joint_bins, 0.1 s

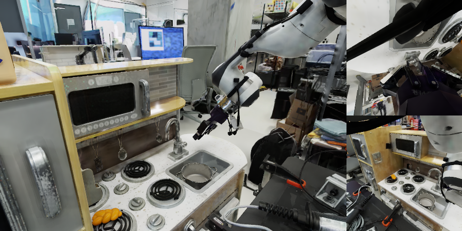R joints -44 68 23 -81 36 149 -76, 700 -227 93, 44 46 -77, -26 89 38, 37. Camera 206 381 489, 68 -64 -35, -68 -73 0

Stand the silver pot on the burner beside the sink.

129 128 128 126 109 130 139 105
